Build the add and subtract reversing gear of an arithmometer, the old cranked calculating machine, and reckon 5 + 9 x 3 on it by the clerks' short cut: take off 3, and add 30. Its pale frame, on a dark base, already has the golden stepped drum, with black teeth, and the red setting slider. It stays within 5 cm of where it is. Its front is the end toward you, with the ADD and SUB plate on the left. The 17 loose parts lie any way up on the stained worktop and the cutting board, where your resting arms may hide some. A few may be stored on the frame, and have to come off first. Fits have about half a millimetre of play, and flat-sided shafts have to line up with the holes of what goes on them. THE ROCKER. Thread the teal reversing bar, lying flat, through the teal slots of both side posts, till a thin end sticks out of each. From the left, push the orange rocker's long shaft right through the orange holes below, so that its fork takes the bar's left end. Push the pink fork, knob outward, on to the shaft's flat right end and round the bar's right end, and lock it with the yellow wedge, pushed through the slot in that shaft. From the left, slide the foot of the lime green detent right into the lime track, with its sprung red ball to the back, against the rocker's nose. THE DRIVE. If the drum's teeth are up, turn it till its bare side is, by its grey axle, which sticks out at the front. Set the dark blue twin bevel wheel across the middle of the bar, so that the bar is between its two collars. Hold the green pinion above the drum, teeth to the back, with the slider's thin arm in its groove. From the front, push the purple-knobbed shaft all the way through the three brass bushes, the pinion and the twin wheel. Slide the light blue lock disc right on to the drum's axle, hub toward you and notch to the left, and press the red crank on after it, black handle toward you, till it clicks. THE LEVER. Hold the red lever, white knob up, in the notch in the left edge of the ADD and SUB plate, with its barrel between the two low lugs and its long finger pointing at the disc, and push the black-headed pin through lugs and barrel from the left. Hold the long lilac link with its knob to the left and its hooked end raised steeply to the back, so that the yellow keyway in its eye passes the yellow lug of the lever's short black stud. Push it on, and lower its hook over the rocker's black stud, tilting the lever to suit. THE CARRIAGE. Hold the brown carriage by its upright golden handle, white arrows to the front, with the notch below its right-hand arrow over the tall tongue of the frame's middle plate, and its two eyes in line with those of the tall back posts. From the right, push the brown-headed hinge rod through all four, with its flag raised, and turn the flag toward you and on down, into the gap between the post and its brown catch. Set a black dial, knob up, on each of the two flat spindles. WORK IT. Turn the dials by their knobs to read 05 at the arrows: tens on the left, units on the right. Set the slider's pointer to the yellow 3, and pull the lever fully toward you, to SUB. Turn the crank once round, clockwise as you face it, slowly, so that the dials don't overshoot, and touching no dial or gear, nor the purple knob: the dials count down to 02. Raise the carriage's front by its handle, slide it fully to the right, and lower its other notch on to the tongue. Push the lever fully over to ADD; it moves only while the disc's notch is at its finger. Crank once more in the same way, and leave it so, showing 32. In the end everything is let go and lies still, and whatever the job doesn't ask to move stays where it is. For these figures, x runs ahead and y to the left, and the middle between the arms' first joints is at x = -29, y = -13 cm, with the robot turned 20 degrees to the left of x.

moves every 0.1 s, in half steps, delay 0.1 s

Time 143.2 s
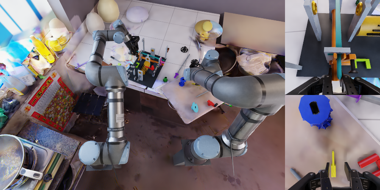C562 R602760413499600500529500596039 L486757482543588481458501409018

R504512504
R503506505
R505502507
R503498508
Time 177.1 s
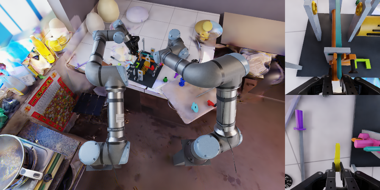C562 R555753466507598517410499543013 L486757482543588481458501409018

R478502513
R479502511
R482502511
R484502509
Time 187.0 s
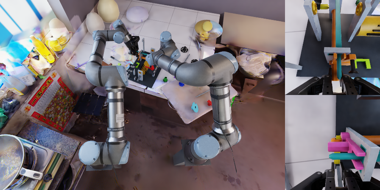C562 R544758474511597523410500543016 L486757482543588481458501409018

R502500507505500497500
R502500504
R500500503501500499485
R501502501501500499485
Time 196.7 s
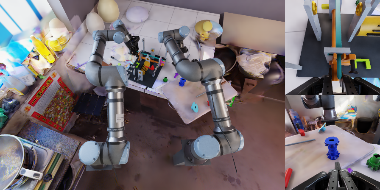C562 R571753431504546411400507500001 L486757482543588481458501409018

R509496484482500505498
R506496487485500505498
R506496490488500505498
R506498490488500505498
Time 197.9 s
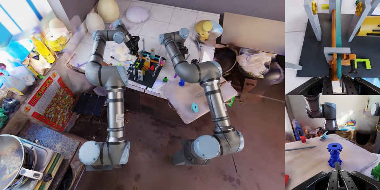C562 R572752427502532405400502499001 L486757482543588481458501409018

R505496494492500503498
R505496494492500503498
R504496493492500503498
R504498493492500503498
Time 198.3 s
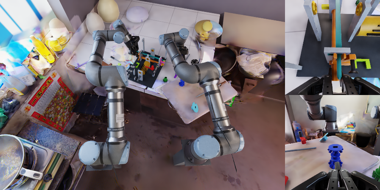C562 R573752426502528404400501499001 L486757482543588481458501409018

R504498496493500502498
R503498497
hold
hold
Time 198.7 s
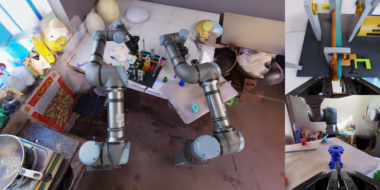C562 R573752425502525403400500498001 L486757482543588481458501409018

hold
hold
hold
R500500500501500501540
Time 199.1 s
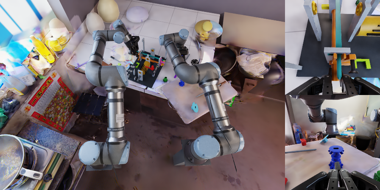C562 R573752425501525403400500498001 L486757482543588481458501409018

R500500500501500501540
R500500500501500501540
R500498500501500499540
R500496500501500499540
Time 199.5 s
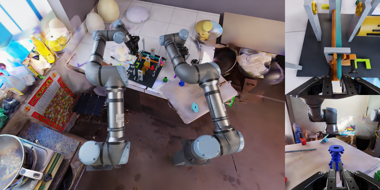C562 R573752425501525403400499498018 L486757482543588481458501409018

R500496500501500499527
R500498500500500500513
R500500500500500500511
R500500500500500500506
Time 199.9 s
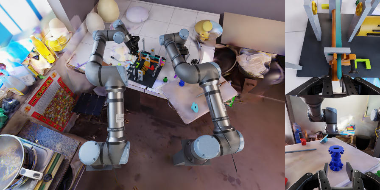C562 R573752425501526403400500499049 L486757482543588481458501409018

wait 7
R499504489
R499508477
R499510467
R499510465
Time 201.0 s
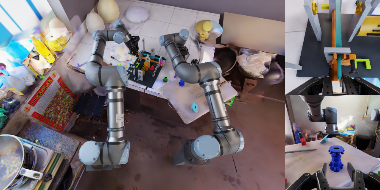C562 R574752424501525403400500499052 L486757482543588481458501409018

R499510459
R500510457
R499512456
R498508466
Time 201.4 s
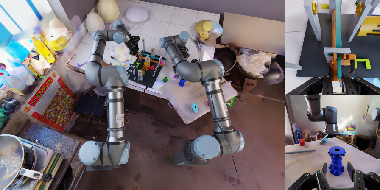C562 R574753419501525403400500499052 L486757482543588481458501409018

R498508469
R498508469
R499506477
R500506476
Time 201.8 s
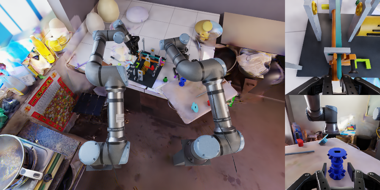C562 R574755415501525403400500499052 L486757482543588481458501409018

R500506476
R499506480
R499504486
R499502492
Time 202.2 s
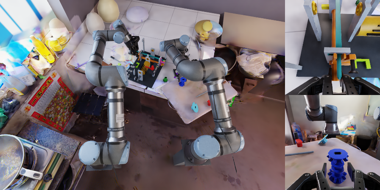C562 R574755413501525403400500499052 L486757482543588481458501409018

R498500496500502500460
R499500499500502500460
R499500499500502500460
hold
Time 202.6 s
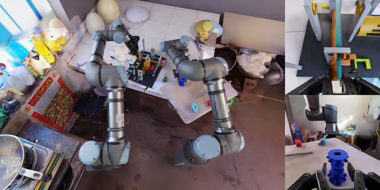C562 R573755412501525403400500499048 L486757482543588481458501409018

R500500500500500500460
R501500501500500500469
R501500501500500500469
R501500501500500500469
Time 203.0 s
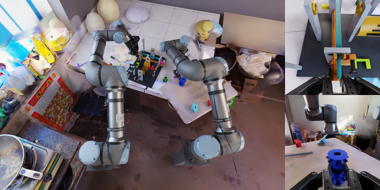C562 R573755412501525403400500499031 L486757482543588481458501409018

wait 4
R500490500
R499478499
R499472499
R499462499
R499456501
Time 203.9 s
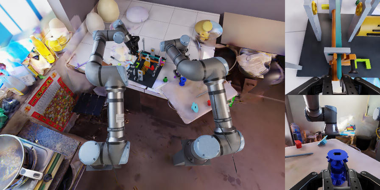C562 R574754412501525403400500499031 L486757482543588481458501409018

R499458501
R499468501
R500478500
R500486500
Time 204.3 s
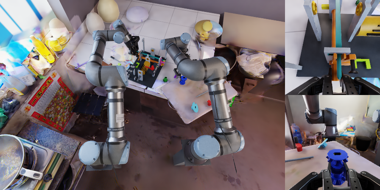C562 R574749412501525403400500499031 L486757482543588481458501409018

R500492500
R500494500
R500496500
R500496500
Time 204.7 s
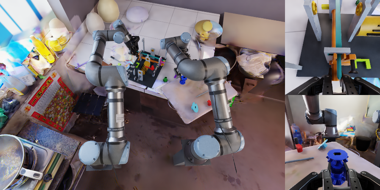C562 R574748412501525403400500499031 L486757482543588481458501409018

hold
hold
hold
hold
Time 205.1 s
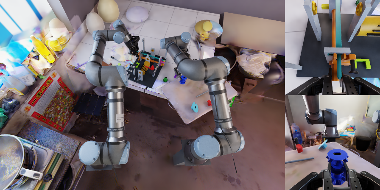C562 R574748412501526403400500499031 L486757482543588481458501409018

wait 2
R496500504504498498490
R490498520518494492490
R477492544539488484490
R462482576562484472490
R444464608586484464490
R425442639605488460490
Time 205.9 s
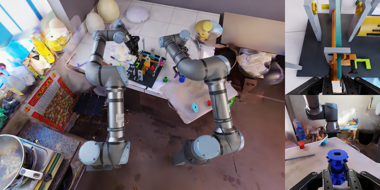C562 R572747416506538408400506496031 L486757482543588481458501409018

R405414664619494459490
R390384678628502464490
R380360680627510471490
R406382636598510483490
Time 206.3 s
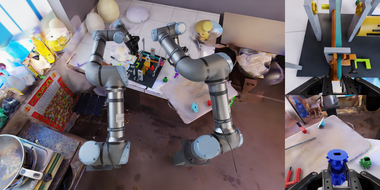C562 R562739434520573435403525499031 L486757482543588481458501409018

R408376622590514489490
R420382600575514494490
R434400578561512498490
R452426554542510497490
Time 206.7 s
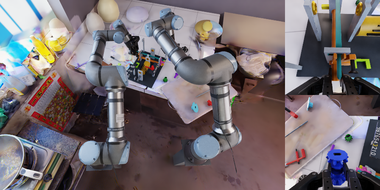C562 R550724450522592467405528514031 L486757482543588481458501409018

R469454532527506500490
R483474517514504499490
R491488508507502501490
R496494504
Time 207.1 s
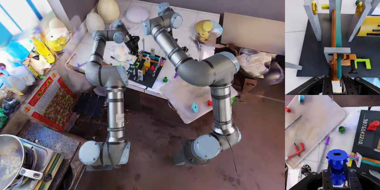C562 R546717455522595479406526521031 L486757482543588481458501409018

R497498503
hold
hold
hold
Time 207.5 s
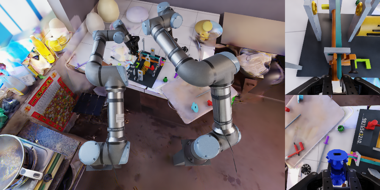C562 R546717456522596481406526522031 L486757482543588481458501409018

R490504505503500500490
R467510519513504501490
R433520537528508501490
R396526554544512504490
R362528568556518509490
R341524570563520513490
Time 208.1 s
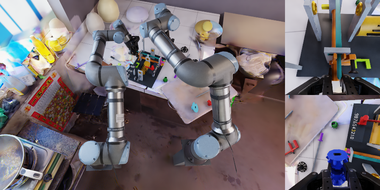C562 R539719460520597490406522527031 L486757482543588481458501409018

R335518565562522518490
R349510553558520519490
R379504537544516517490
R419500522529512512490
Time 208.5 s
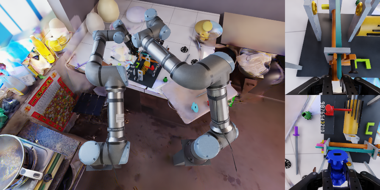C562 R520721468514598514408508539031 L486757482543588481458501409018

R453500511517508507490
R476500506509504505490
R490500502
hold
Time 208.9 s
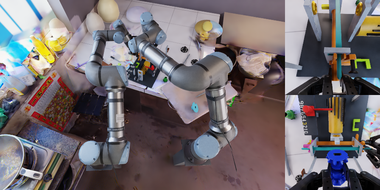C562 R512721470511597522410500543031 L486757482543588481458501409018

hold
hold
hold
R500510500
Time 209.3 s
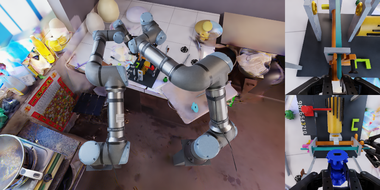C562 R512721470510597523410499543031 L486757482543588481458501409018

R500520500
R500530500
R500538500
R500544500
R500546500
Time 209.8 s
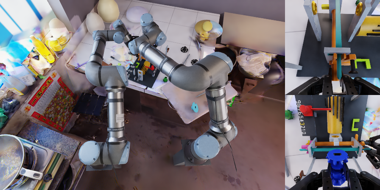C562 R512723470510597523410499543031 L486757482543588481458501409018

R500546500
R500544500
R500538500
R501536499
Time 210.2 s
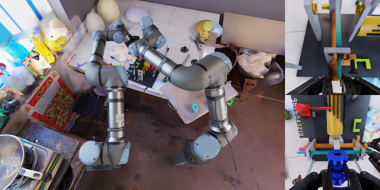C562 R512728470510597523410499543031 L486757482543588481458501409018

R501534499
R501532499
R500526500
R500526500
